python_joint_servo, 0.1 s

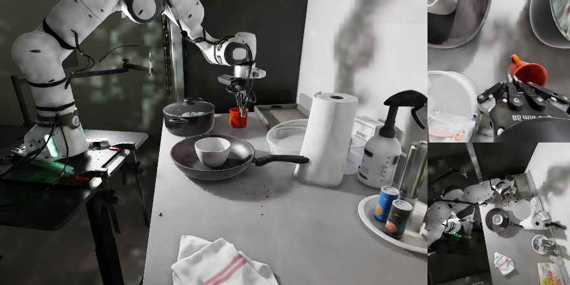R joints 25 51 15 -80 -18 127 14, 580 429 104, -1 -4 -100, -53 85 -3, 7. Camera 671 -777 503, -17 90 -41, 98 18 -1
arm.servo_j([0.445, 0.894, 0.258, -1.398, -0.306, 2.220, 0.252])
arm.gripper.move(0.007)

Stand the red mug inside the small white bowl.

arm.servo_j([0.358, 0.720, 0.282, -1.620, -0.291, 2.262, 0.190])
arm.gripper.move(0.000)
